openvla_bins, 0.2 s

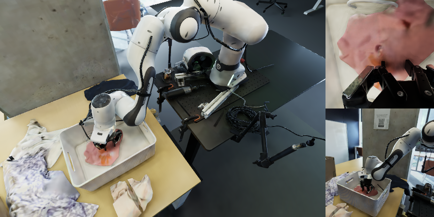R -280 201 885, -14 68 72, 81 -34 48, 45. Camera 868, 0 -60 -80

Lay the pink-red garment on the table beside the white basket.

128 128 128 128 127 129 130
